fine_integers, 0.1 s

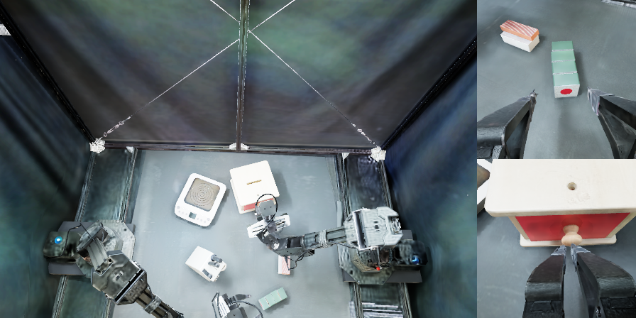R 142 -87 66, 75 23 -62, 30 -95 2, 4. L -182 -60 65, 41 -78 -47, -89 -46 -1, 54. Camera -222 15 1254, 44 -1 -90, 2 -100 2
14241,-8741,6570,-26952,-4326,-13032,431,-18158,-6020,6509,19757,-12054,11988,5420

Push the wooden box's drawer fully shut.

13015,-9307,7286,-26973,-4398,-13008,4550,-18158,-6020,6509,19751,-12064,11990,5350
